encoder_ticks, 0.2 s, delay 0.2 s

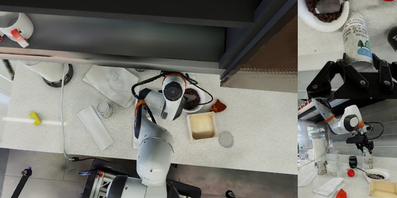R joints 0 3 -1 -133 1 165 -1, 634 -3 178, 48 -1 -88, 1 100 -1, 63. Camera 232 20 1462, 19 5 -98, 27 -96 0
2053,2087,2042,537,2061,3930,2031,63

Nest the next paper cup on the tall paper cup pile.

2053,2119,2045,542,2069,3957,2025,63
